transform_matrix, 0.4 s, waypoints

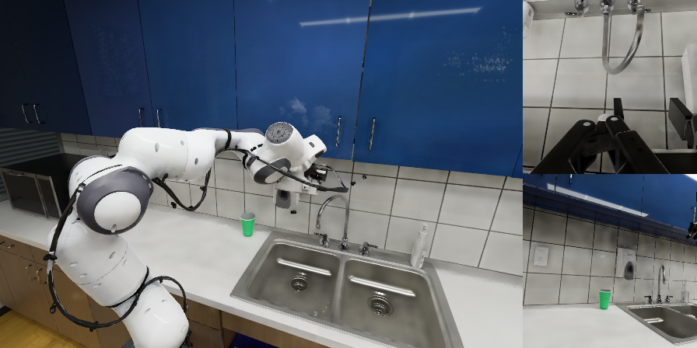R 537 -291 497, 77 -16 -62, 15 99 -6, 47. Camera -361 -432 824, 88 34 -32, 36 -93 0
matrix: -0.622 0.153 0.768 0.537 0.047 0.986 -0.158 -0.291 -0.782 -0.062 -0.620 0.497; gripper: 0.047

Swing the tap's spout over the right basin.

matrix: -0.631 0.116 0.767 0.597 0.071 0.993 -0.092 -0.285 -0.772 -0.004 -0.635 0.345; gripper: 0.048
